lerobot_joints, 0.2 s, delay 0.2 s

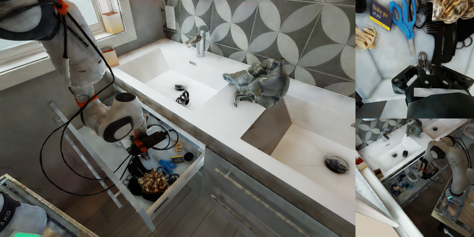R joints -14 43 1 -136 -1 179 -76, 437 -99 -247, 0 1 -100, -90 43 0, 18. Camera 101 -487 447, 62 35 -70, 44 -89 -5
{"j1.pos": -13.9, "j2.pos": 43.2, "j3.pos": 1.0, "j4.pos": -136.1, "j5.pos": -0.6, "j6.pos": 178.8, "j7.pos": -76.5, "grip.pos": 22}

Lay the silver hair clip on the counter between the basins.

{"j1.pos": -17.5, "j2.pos": 30.2, "j3.pos": 2.7, "j4.pos": -143.8, "j5.pos": -0.7, "j6.pos": 173.0, "j7.pos": -78.0, "grip.pos": 0}
